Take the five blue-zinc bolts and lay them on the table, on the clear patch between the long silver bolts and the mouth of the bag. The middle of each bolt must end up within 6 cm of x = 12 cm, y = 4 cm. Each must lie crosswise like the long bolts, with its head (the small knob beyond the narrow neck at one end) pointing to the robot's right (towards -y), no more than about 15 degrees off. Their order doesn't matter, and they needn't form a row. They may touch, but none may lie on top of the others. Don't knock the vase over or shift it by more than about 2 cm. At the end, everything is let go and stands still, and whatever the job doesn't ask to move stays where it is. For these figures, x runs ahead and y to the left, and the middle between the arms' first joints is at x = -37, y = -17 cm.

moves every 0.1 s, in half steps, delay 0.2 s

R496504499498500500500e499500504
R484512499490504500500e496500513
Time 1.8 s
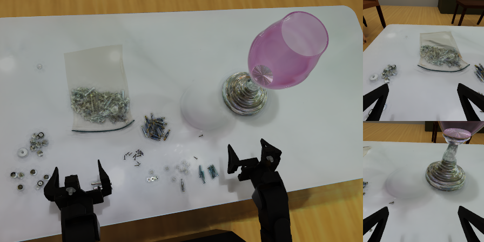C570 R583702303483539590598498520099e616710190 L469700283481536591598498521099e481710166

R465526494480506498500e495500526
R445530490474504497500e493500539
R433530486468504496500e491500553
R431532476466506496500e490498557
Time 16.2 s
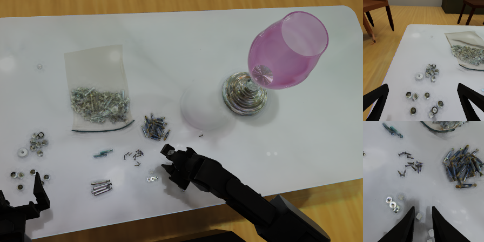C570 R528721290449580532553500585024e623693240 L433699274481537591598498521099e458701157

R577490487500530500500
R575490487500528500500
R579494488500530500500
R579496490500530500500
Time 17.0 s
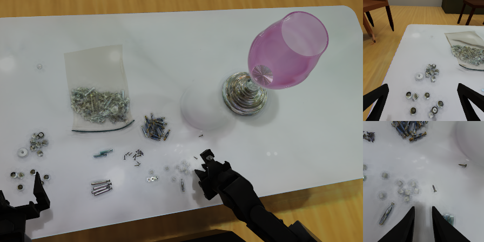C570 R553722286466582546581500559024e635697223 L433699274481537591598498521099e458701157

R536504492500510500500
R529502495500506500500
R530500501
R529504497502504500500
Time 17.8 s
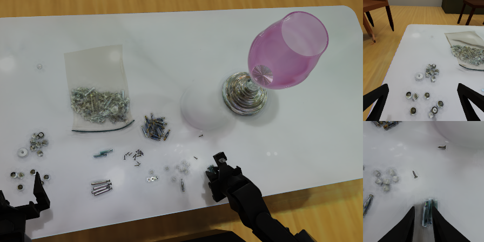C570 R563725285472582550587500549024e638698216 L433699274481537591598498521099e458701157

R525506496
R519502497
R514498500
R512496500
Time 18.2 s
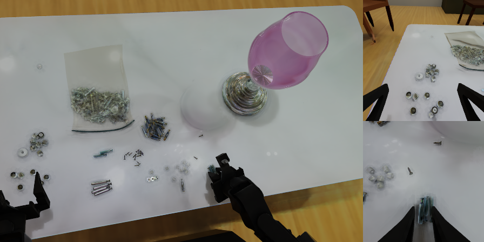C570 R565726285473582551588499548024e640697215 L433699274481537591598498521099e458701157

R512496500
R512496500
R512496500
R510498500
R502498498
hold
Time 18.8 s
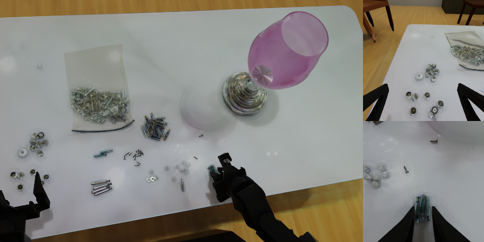C570 R566726285473582551588499547024e641697215 L433699274481537591598498521099e458701157

hold
hold
hold
hold
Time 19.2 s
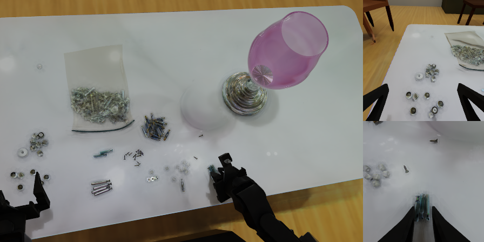C570 R566726285473582551588500547024e641697214 L433699274481537591598498521099e458701157

R501504504
R503506509
R504508511
R505512509
R503514509
R503512507
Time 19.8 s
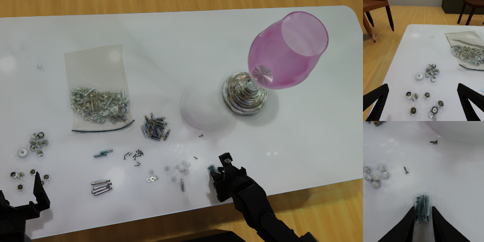C570 R566727285472582551588500548024e641697214 L433699274481537591598498521099e458701157

R501508504
R502506502
R502506502
R502506502
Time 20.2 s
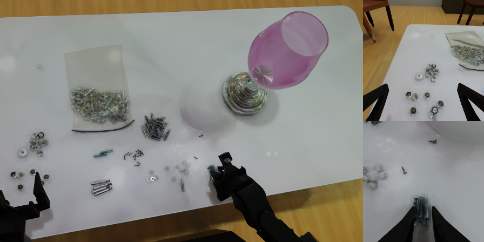C570 R566727286472581551588500548024e641697214 L433699274481537591598498521099e458701157

R502506502
R502506502
R502504502
R502504502498502498540
R502504502498502498540
R496504499498500500529
R494504497500498500509
R496494497
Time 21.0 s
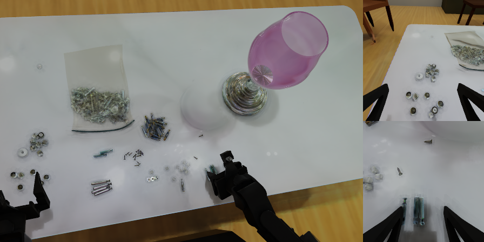C570 R568727287474582551589500546061e641697215 L433699274481537591598498521099e458701157

R496484497
R491478503
R486472510
R486474510
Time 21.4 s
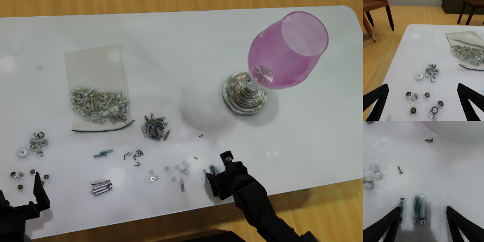C570 R568727286474583550589500546066e641697215 L433699274481537591598498521099e458701157

R486476510
R489482504
R489482504
R489482504
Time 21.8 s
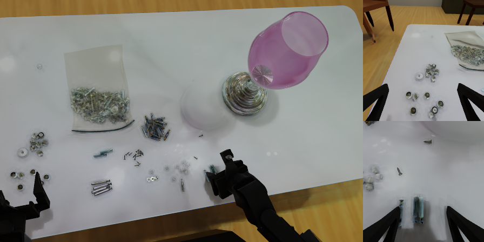C570 R568726287475583550589499546066e641696216 L433699274481537591598498521099e458701157

R489482504
R489484502
R492490501
R494494501
R496496501
R496498501
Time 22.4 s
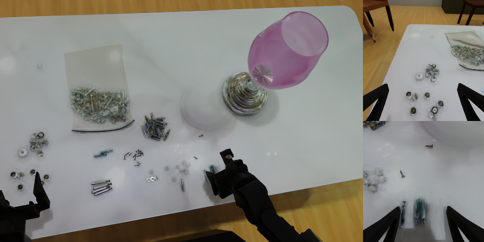C570 R567725287474582550588500547066e641696216 L433699274481537591598498521099e458701157

hold
hold
hold
hold
R498506498500504500465
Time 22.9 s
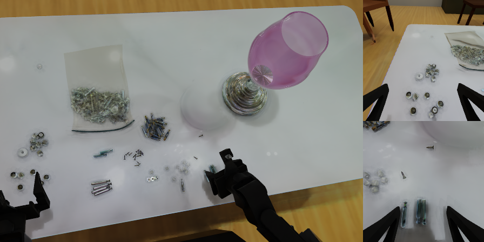C570 R566724287473582551588500547066e640696217 L433699274481537591598498521099e458701157

R496512497498508500465
R495520495496504499478
R499526494
R509528495
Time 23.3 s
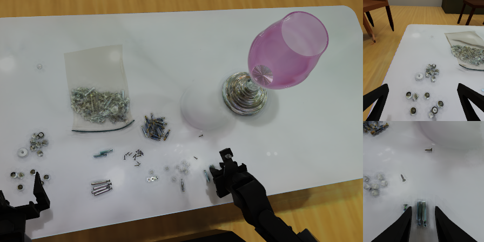C570 R566724288474581552590500544031e639697216 L433699274481537591598498521099e458701157

R509528495
R507528493
R506530491
R506526489
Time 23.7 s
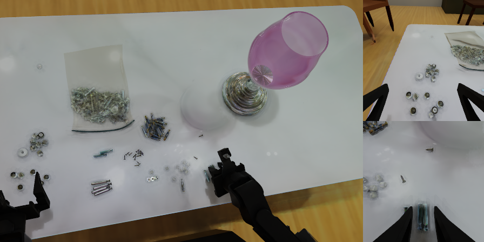C570 R565726289475581553590499544030e638698216 L433699274481537591598498521099e458701157

R504524487
R504522487
R504520487
R504520487
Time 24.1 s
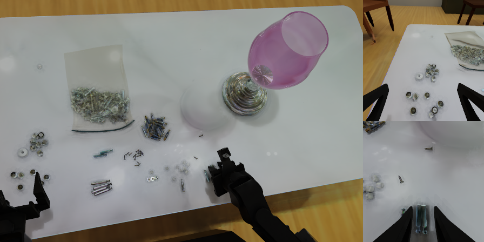C570 R566727289475581553590499544030e638698216 L433699274481537591598498521099e458701157

R504520487
R504516491
R503508496
hold
hold
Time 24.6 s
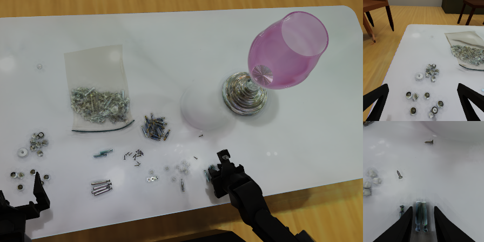C570 R566729288476582552590499544030e638698215 L433699274481537591598498521099e458701157

R500504498500500500470
R500504498500500500470
R503504496498502500483
R502504498498502500489
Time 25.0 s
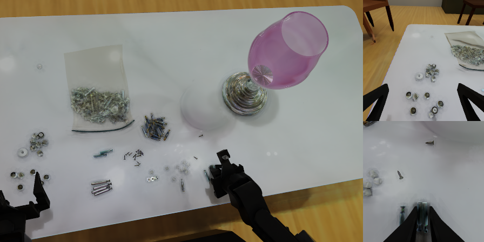C570 R566729288475582552590499544014e638698215 L433699274481537591598498521099e458701157

R500504498500500500489
R502502498500500500489
R503474496
R502444498
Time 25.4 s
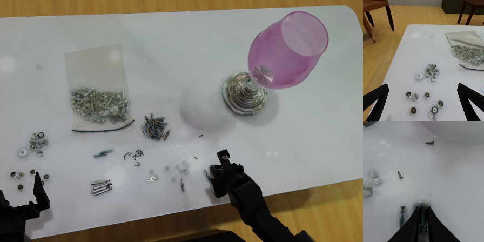C570 R566729288475582552590499544012e638698215 L433699274481537591598498521099e458701157

R497446504
R495456515509498504490
R501472518508500501490
R501474518508500501490
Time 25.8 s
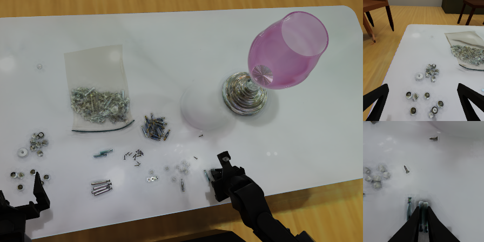C570 R565726284475584548590501544011e638698215 L433699274481537591598498521099e458701157

R501474518508500501490
R503474519508500499490
R501478516506500501490
R500486510
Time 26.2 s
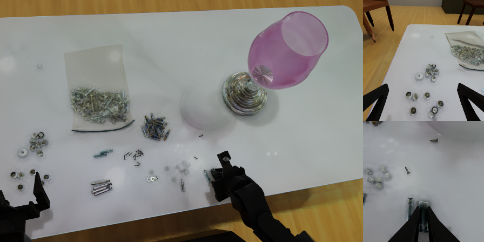C570 R565725285475584549590501544011e638698216 L433699274481537591598498521099e458701157

R504496503
hold
hold
hold
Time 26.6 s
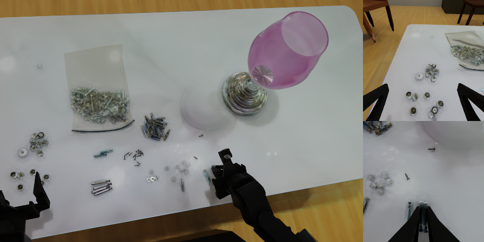C570 R565723287475582551590500544011e638698217 L433699274481537591598498521099e458701157

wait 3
R471492501500488500490
R445486502500476500490
R426484505500470500490
R424494503500470500490
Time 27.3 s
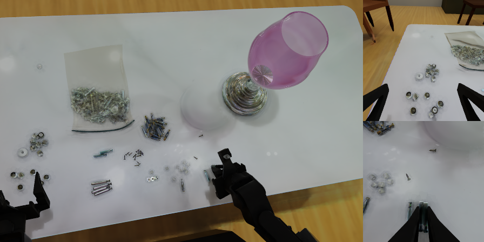C570 R563721287473582550587499549011e638697218 L433699274481537591598498521099e458701157

R419506498496470501490
R417508497496472501490
R419506500498472502490
R417506497498470502490
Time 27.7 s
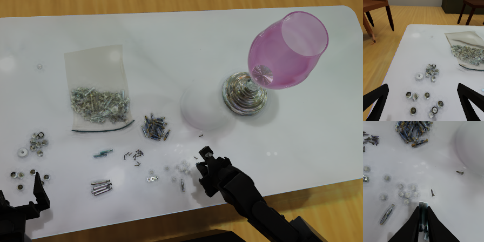C570 R551719288464582544575498566011e634696227 L433699274481537591598498521099e458701157

R419508498496470499490
R418508502496472499490
R418506502498472502490
R419508500496470501490
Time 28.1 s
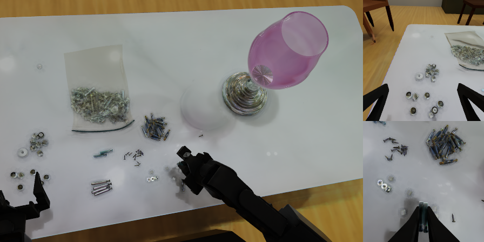C570 R536719288455582536560498580011e627694235 L433699274481537591598498521099e458701157

R421510498496470499490
R420508502498472498490
R419506500498472500490
R417508497496470499490
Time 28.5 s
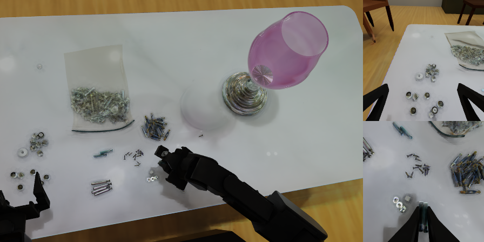C570 R523719289449582525542498591011e618691244 L433699274481537591598498521099e458701157

R421508498496472497490
R423508500496472497490
R421508498496472499490
R421510500498472498490
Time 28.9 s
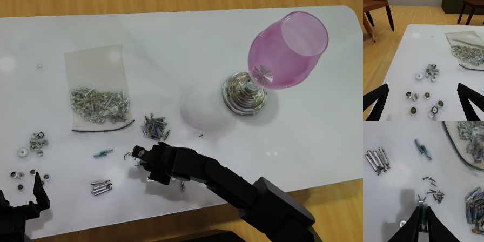C570 R508719289445582514522498598011e607686253 L433699274481537591598498521099e458701157

R421510500496472497490
R423510500496472497490
R427516501498474498490
R435522501497476495490
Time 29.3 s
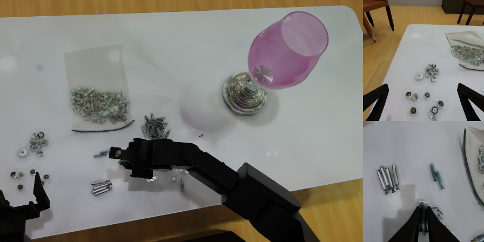C570 R494719289442582502500498600011e594678261 L433699274481537591598498521099e458701157

R455522500497484493490
R469526505499492494490
R476530500499494496490
R476534496499496496490
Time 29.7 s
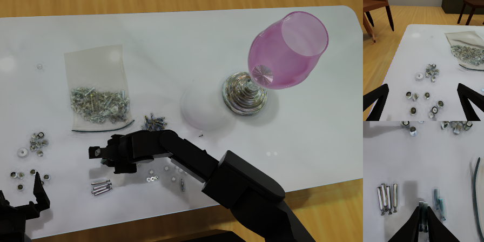C570 R483720289442581492485499599011e581670266 L433699274481537591598498521099e458701157

R473524493500496498490
R477516494501496496490e462474505
R485510495e473476505
R491510496
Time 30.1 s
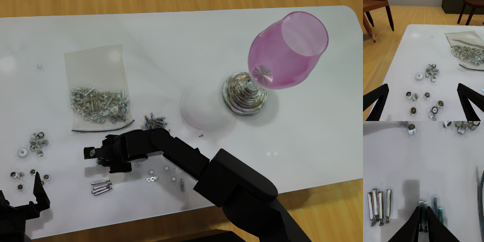C570 R479725290443582490483500598011e575667266 L433699274481537591598498521099e458701157

R491516494
R491518492
R492520490
R492514490
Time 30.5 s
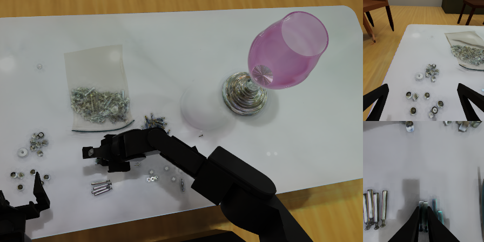C570 R479727290444582490482500598011e573665267 L433699274481537591598498521099e458701157

R492510488
R492506488
R490506488
R490504488
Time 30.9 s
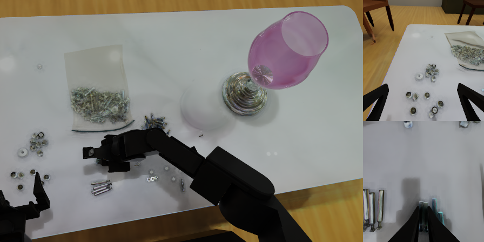C570 R479728291444582490483500599011e572665267 L433699274481537591598498521099e458701157

R490504488
R492502490
R499504496
R502506498
R502504500
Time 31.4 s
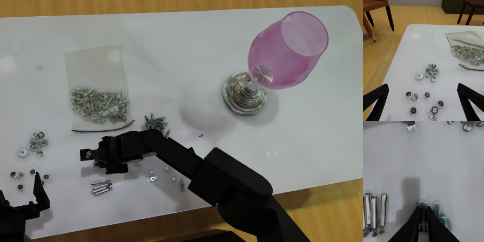C570 R478728289444582490482500598011e571664266 L433699274481537591598498521099e458701157

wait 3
R500474498500500500514
R500444498500498500510
R521442496499490506508
R552458503501486504500
R576480516502478498500
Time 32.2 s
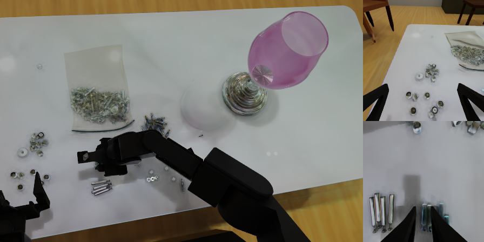C570 R477725286447584488478500598021e572664267 L433699274481537591598498521099e458701157

R571484513502468498500
R559482513505466497500
R560488515507466495500
R567496512505466495500
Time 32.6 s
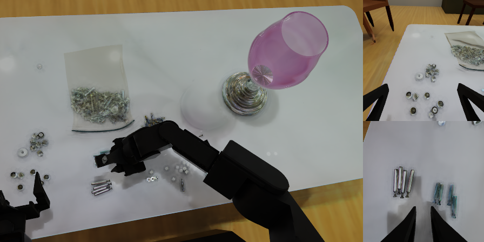C570 R489721285450583476459501591021e580662270 L433699274481537591598498521099e458701157

R576500518505468493500
R572496517507468493500
R567492512507466495500
R564490507507462497500e512436524
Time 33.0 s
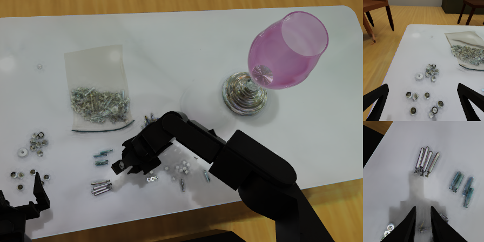C570 R501721284461586466436501576021e581654274 L433699274481537591598498521099e458701157

R562488503507462497500e512428524
R570490506511458494500
R567492500509460495500
R568496494507460495500
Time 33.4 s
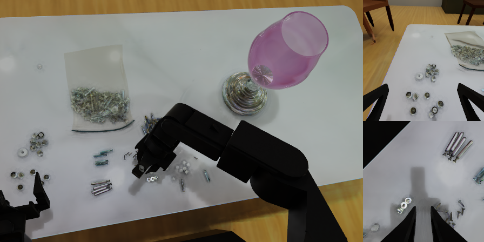C570 R513721284473587460418501557021e582644277 L433699274481537591598498521099e458701157

R567494492507458497500
R570492496507460497500
R568492494507460497500
R570494494507460497500e523448508
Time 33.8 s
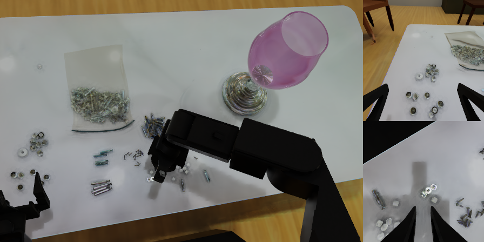C570 R525721283486590458405500532021e584635280 L433699274481537591598498521099e458701157

R569492490504460499500
R572492495507460497500
R570494492504460499500
R569496488504460501500
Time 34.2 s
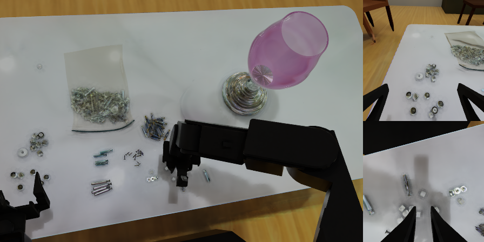C570 R536721283498592460400500504021e587627281 L433699274481537591598498521099e458701157

R569498488504462501500e552488503
R567498488502464500500e559498502
R552504481498472502500
R538504480498476502500
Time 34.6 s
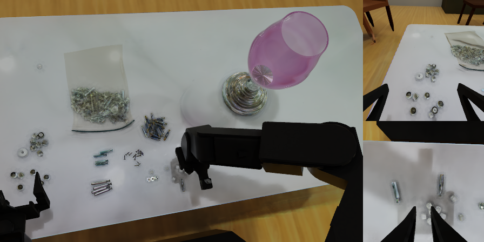C570 R549721283510594467403502475021e593622282 L433699274481537591598498521099e458701157

R533508484498484500500e539514499
R534502494500492500500e547520498
R523508486495500505500
R520512479495496503500
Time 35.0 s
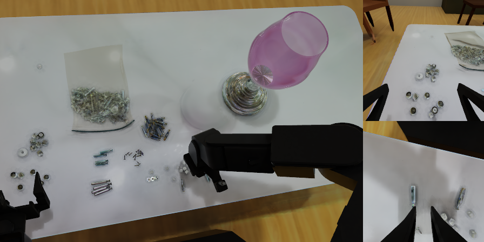C570 R556722283515594470408502460021e599623282 L433699274481537591598498521099e458701157

R517510483496496501500
R521510487498496500500e533524496
R524512490e538528495
R514512476491502505500
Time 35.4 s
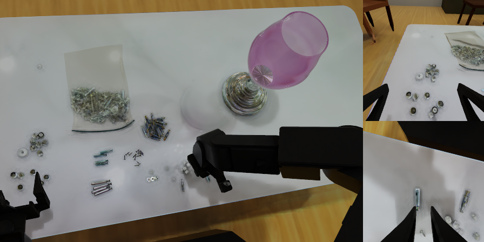C570 R559723283515595471409502458021e604625281 L433699274481537591598498521099e458701157

R509504483493498503500
R505500493
R505500493
R505500493
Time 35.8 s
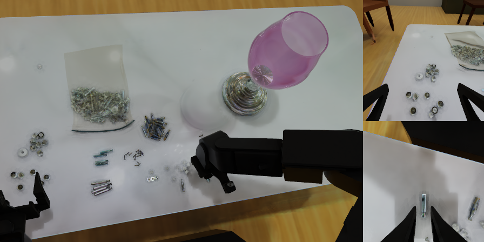C570 R561725281516594470410501457021e607628281 L433699274481537591598498521099e458701157

R505500493
R505500493
R505500495
R503500496
R499500496
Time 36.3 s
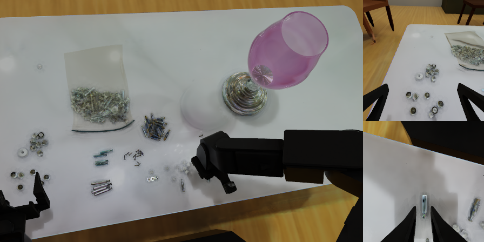C570 R562725281515594470410501457021e607628281 L433699274481537591598498521099e458701157

hold
hold
hold
hold
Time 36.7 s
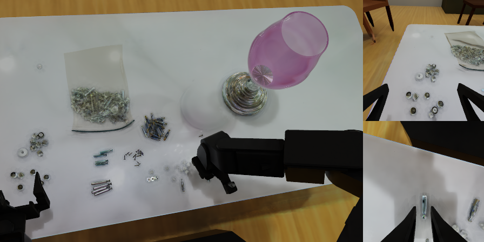C570 R561725281515594469410500457021e608628281 L433699274481537591598498521099e458701157

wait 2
R500508498500504500508
R498516498500506500508
R500520498500506500505
R502518502
R501512508e507522497
R499512508e507524495
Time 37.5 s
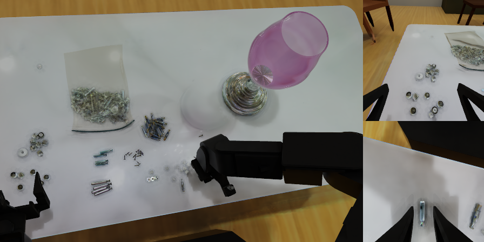C570 R561727279514594468409500458028e608630280 L433699274481537591598498521099e458701157

R499518504
R503516507
R504510511
R505510509
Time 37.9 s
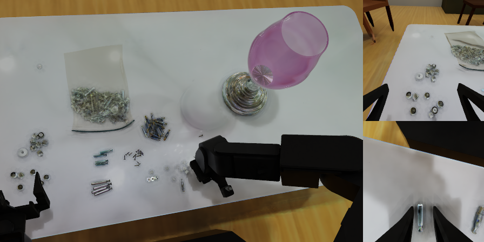C570 R561729279514594468409499459028e609634280 L433699274481537591598498521099e458701157

R505508509
R505510509
R505510509
R505508509
R505508509
R505508509
R503508509502500498472
R505508509502500498472
R501506506502500500485
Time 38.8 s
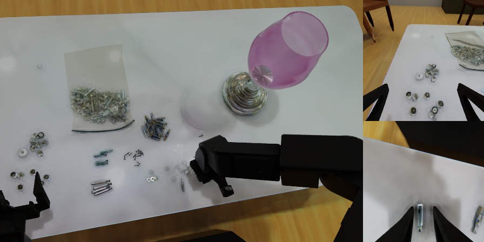C570 R561729279514594468409499459021e609634280 L433699274481537591598498521099e458701157

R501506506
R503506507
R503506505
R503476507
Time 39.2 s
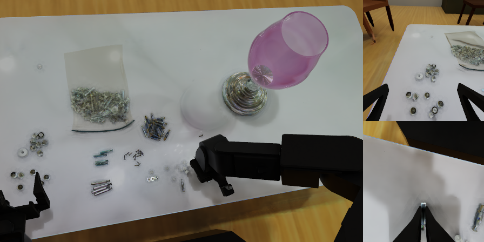C570 R561729279514594468409499459005e609633280 L433699274481537591598498521099e458701157

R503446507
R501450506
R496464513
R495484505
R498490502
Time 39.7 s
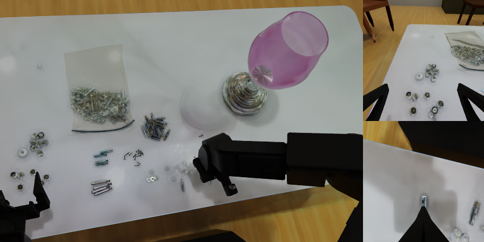C570 R562725280515594469409501459000e611631280 L433699274481537591598498521099e458701157

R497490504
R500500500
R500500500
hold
